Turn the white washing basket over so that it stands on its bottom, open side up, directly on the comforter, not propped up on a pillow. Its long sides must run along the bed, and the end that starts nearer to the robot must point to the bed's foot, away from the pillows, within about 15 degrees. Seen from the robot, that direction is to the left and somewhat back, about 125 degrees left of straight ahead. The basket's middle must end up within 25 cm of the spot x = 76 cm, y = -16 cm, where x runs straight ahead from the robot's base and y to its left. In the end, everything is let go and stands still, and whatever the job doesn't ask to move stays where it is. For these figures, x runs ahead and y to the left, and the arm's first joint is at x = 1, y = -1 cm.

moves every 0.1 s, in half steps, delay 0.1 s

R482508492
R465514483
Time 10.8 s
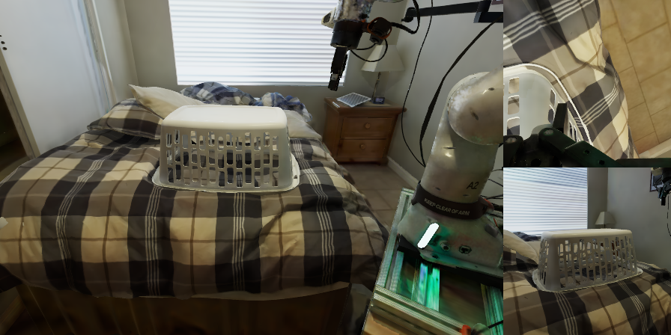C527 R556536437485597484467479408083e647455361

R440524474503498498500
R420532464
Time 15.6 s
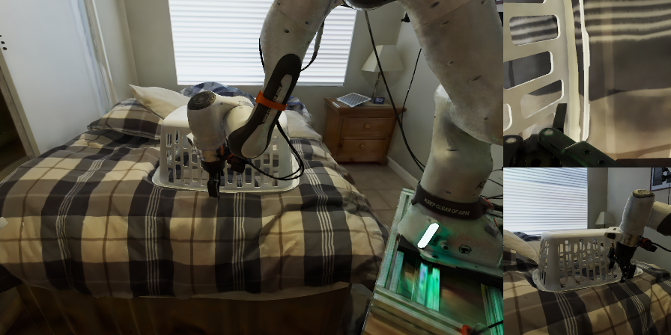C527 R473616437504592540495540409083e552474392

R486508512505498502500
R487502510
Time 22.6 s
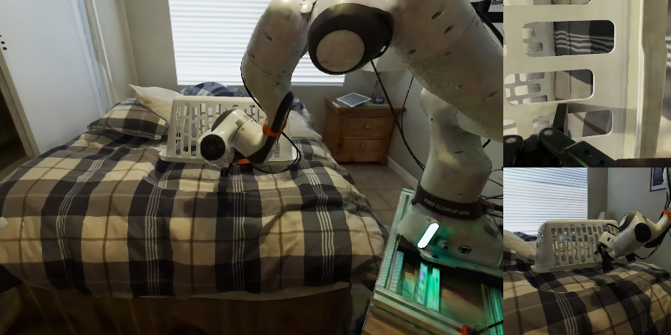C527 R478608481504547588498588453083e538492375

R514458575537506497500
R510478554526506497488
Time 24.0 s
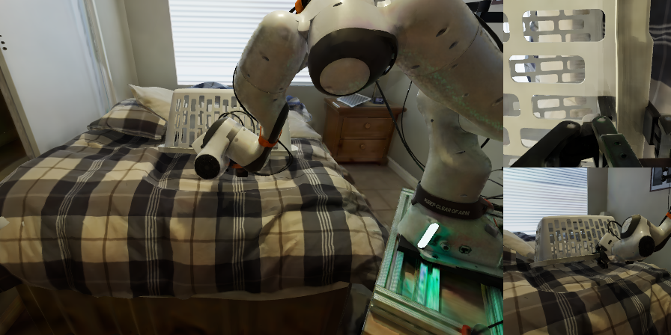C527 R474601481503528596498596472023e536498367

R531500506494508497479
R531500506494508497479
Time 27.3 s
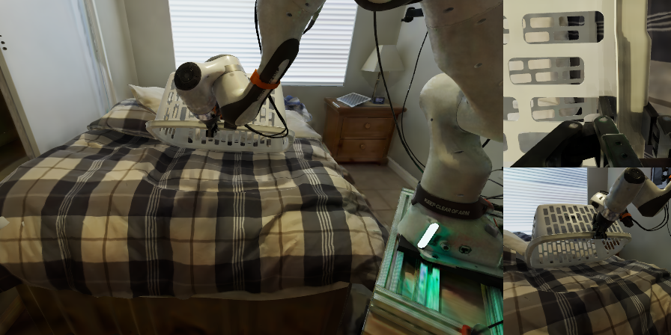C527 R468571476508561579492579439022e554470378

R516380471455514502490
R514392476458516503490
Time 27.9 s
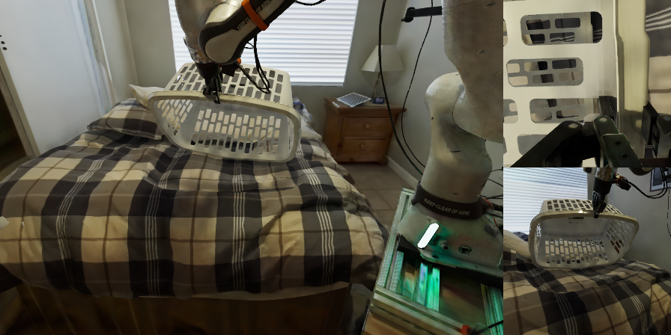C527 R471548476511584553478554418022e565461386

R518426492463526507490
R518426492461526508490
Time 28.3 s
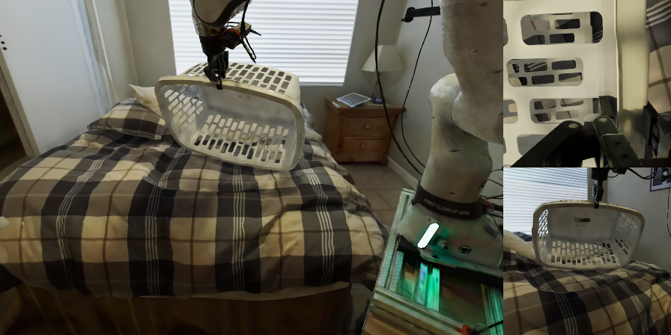C527 R474538478511594533464535414022e567461391

R514428501466526510490
R513434507469526510490
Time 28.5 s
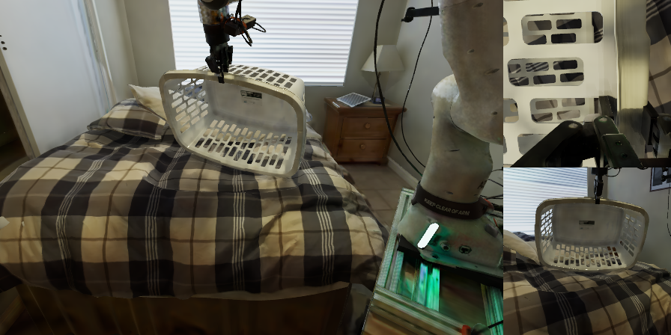C527 R476533478509597522456524413022e568461393

R510436513472526511490
R513442518475526512490
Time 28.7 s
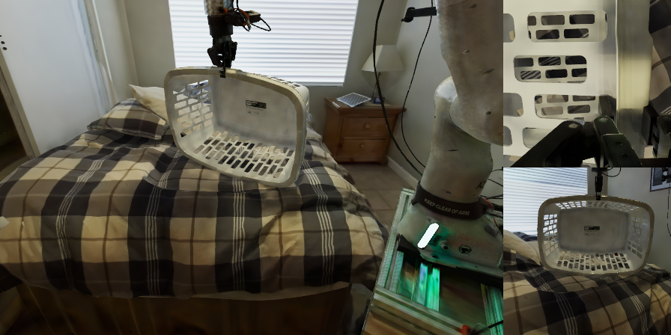C527 R477530479505599512449513415022e568462396

R512446525477528513490
R513458523477528515490
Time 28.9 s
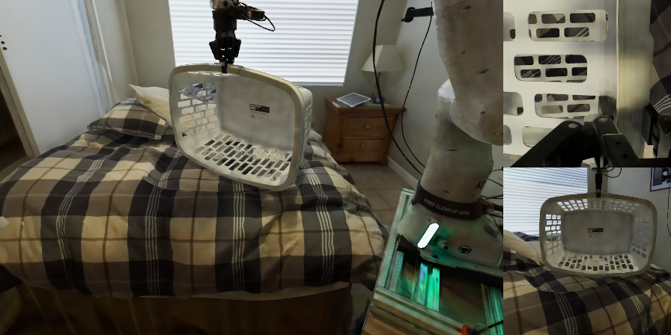C527 R479527481501600504443504418022e568463399

R515468519477530515490
R516480516478532517490
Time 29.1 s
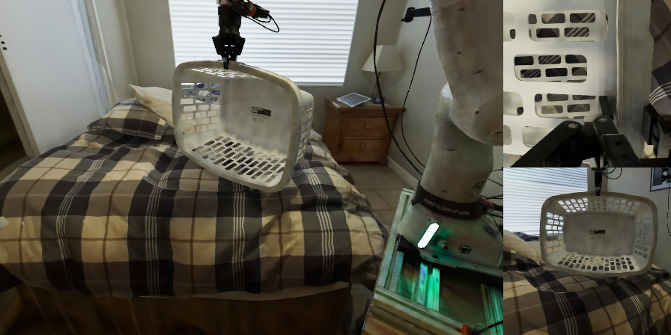C527 R480525483495600497437495422022e569463402

R519486513476532518490
R518488508476532518490
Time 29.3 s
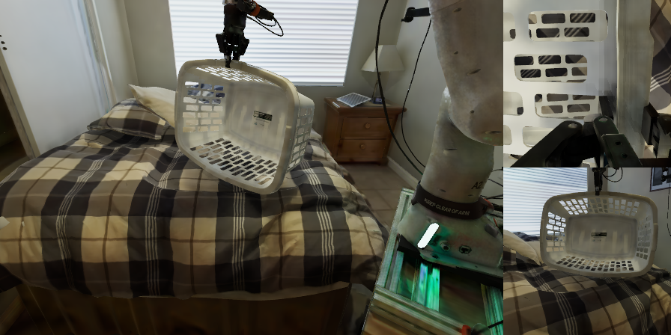C527 R482524486489599491432486428022e570463404

R522490506475532521490
R523482503476532523490
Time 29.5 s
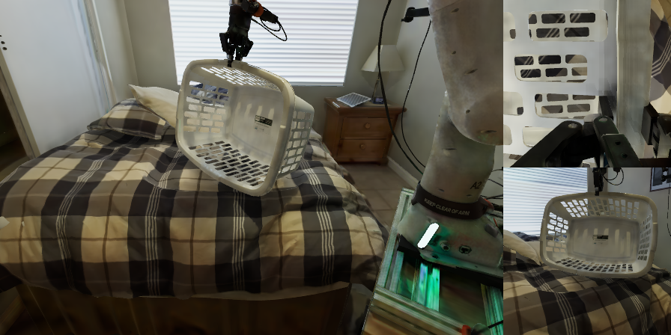C527 R483525489481597484428475436022e572463406

R524472502477534524490
R525462500479534528490
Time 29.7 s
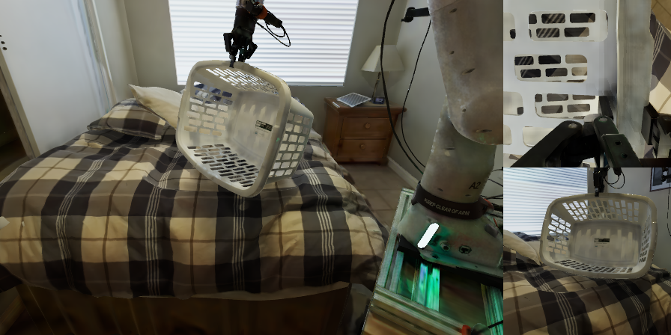C527 R485525491475595481425469441022e573463407

R528454496480534530490
R528454493480534530490
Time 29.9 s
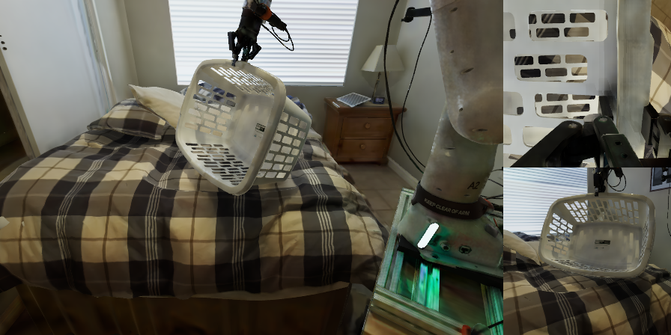C527 R486524494467592479424461448022e576462408

R530458492480534530490
R531468490479532532490
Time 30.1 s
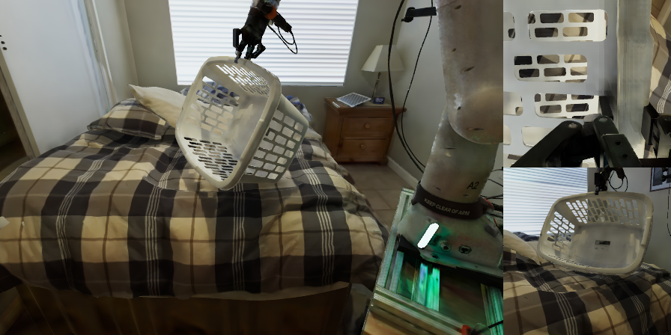C527 R488522496458588478423453456022e579460408

R528476489480532534490
R530484488481530536490
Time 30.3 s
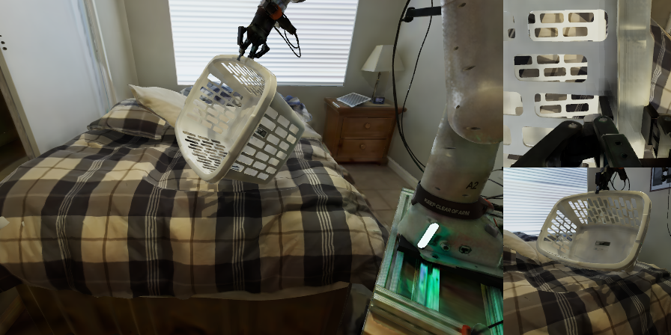C527 R490521498449583478424445465022e582458407

R530490488484528537490
R532498487485526538490
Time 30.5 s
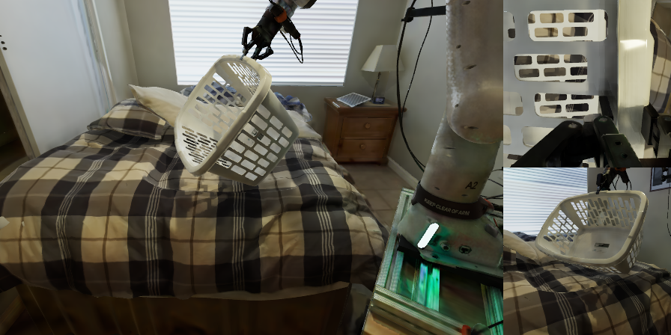C527 R493522501438576480428435475022e585457406

R531502485486526540490
R531514485487524542490
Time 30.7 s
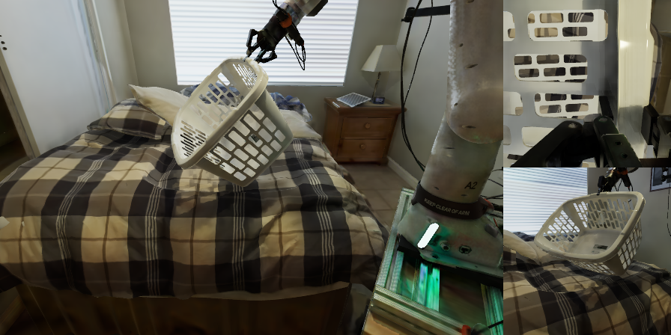C527 R495524503430570483433428482022e588455406

R531522485490522543490
R530538483490520543490
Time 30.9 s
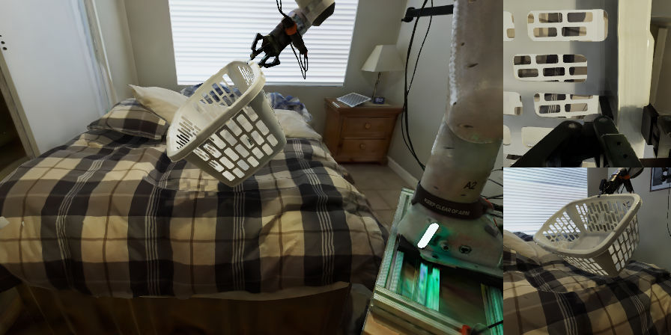C527 R497526505424564486438423487022e589455405

R528548484492518543490
R518532479494512533490
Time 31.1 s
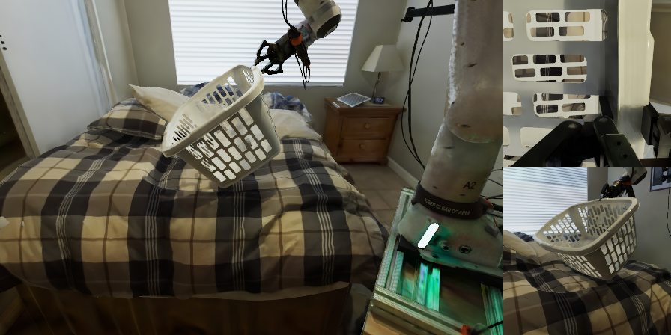C527 R500531506417555489445417492022e590455406

R513538481494510531490
R507542484494508531490
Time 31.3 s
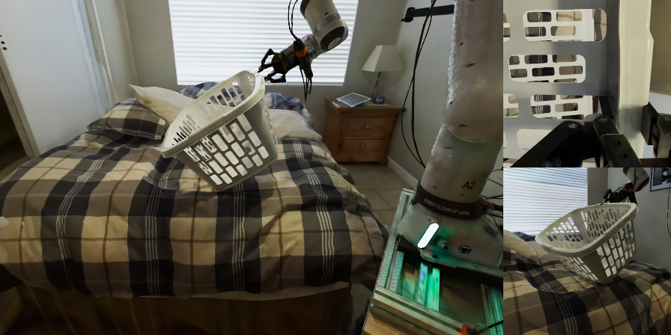C527 R503537507413548493452413495022e591455407

R503540485495506532490
R505556484495502532490
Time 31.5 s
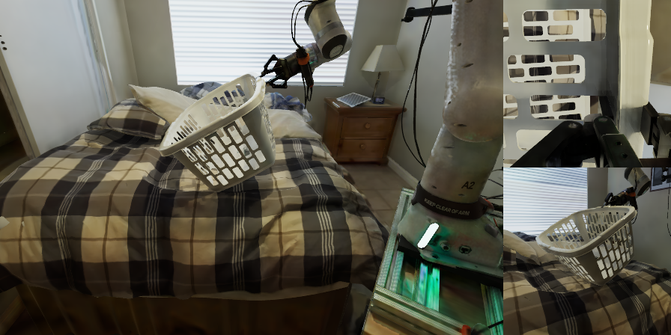C527 R505540508409542496458409497022e590456408

R505568484495500532490
R505580484496498534490
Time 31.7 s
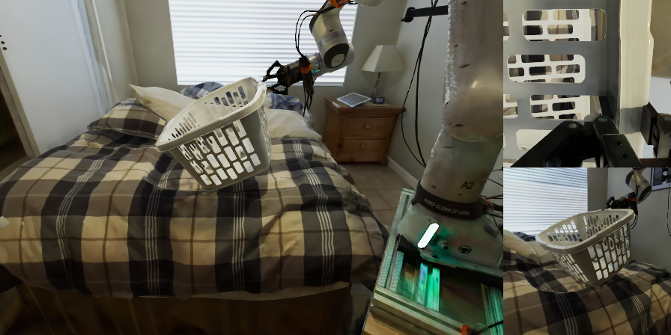C527 R507544509406535499465406499022e589457411

R503590485498496533490
R498592485497494531490
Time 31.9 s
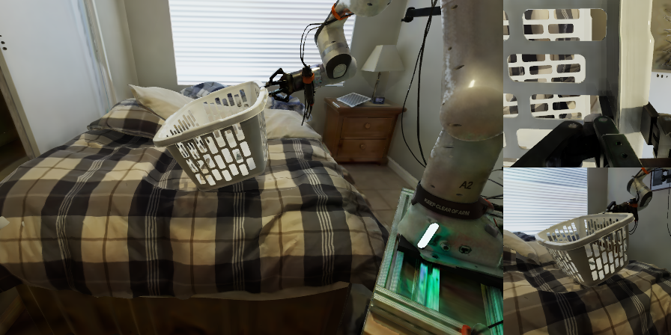C527 R509550509404527500473404499022e587460415

R495586482498492529490
R487562480497492520490e485550554
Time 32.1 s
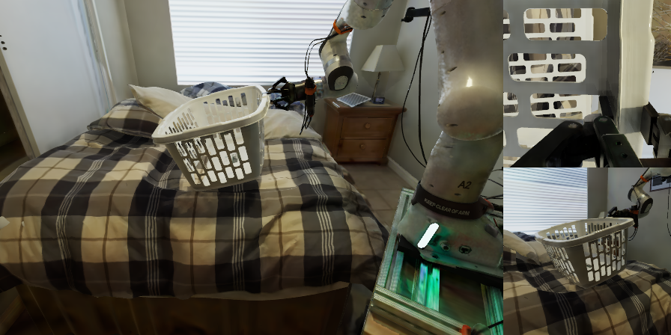C527 R511556510402518501482402499022e585465420

R479554479497490515490e488546548
R475544480498490513490
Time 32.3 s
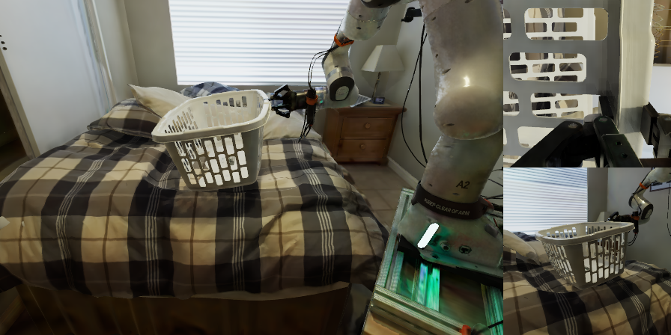C527 R512561510401512502488401499022e584468425

R474540478498490513490
R474532478497490511490
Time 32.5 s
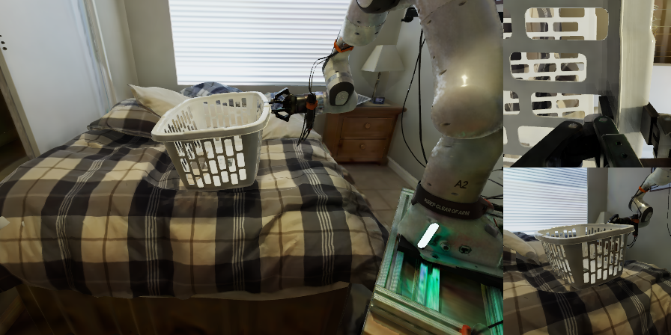C527 R512564511400509502491400499022e584471428

R474530478497490511490
R476524477497488511490
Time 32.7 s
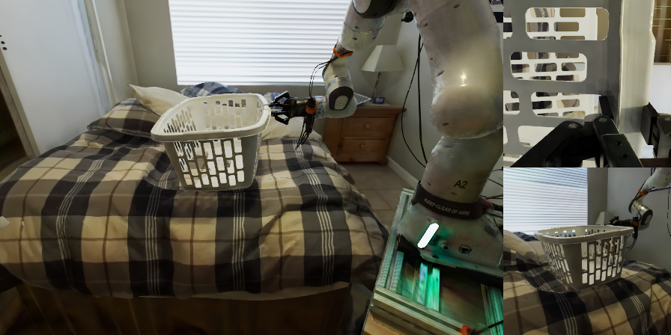C527 R512567511400506502493400499022e584473430

R476522477497490511490
R475520475497490511490
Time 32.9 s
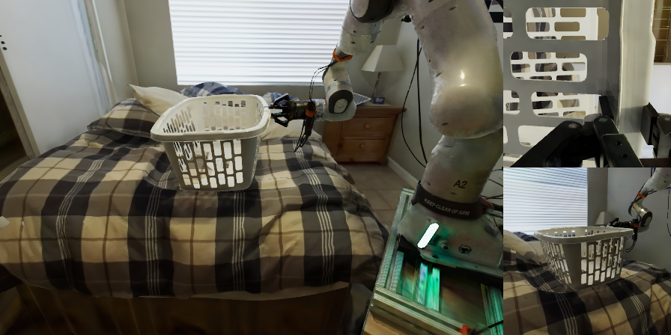C527 R512568511400504502496400499022e584475431

R475518475497490511490
R475516475498490513490
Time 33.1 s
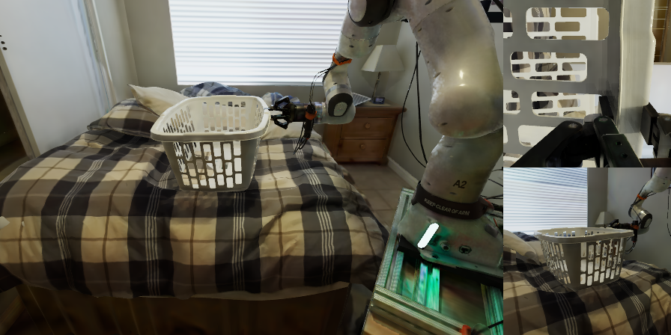C527 R512571511400502502498400499022e583478433

R476510477497490511490
R477504476498490508490
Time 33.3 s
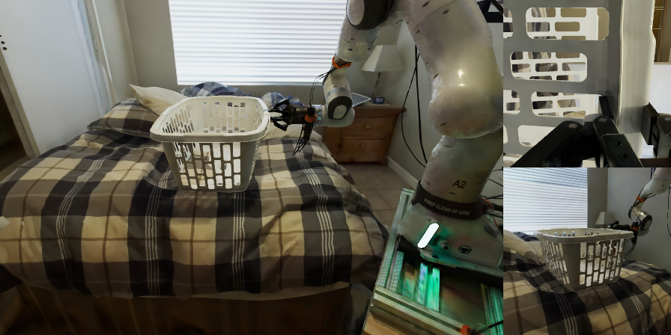C527 R512572511400500502500400499022e583479434

R477502476496490505490
R477504476496490505490
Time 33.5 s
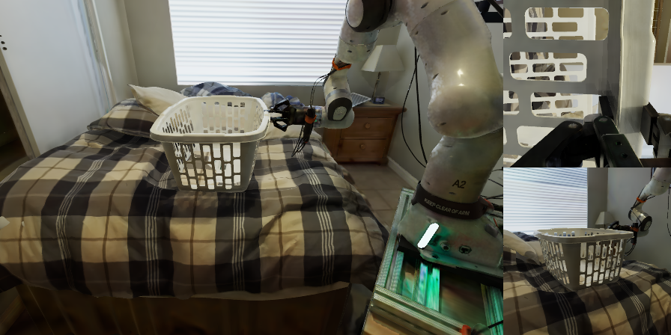C527 R512572511400499501501400499022e583480435

R477502476495490503490
R477502476497490502490
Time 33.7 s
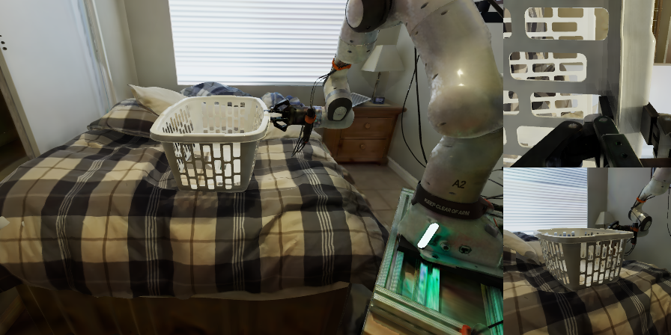C527 R512572511400498501502400499022e583480435

R480502477497492502490
R484502479497492502490
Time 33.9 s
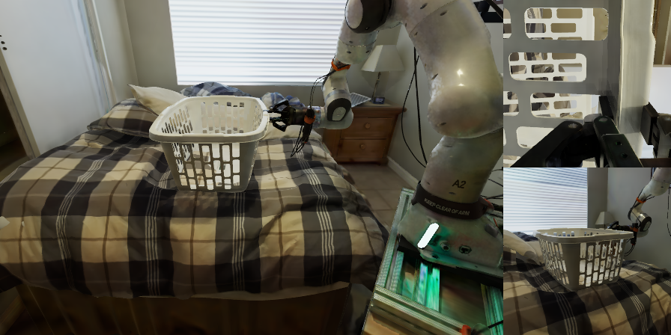C527 R511572510400498500502400499022e583480435

R490504483496494500490
R495502487
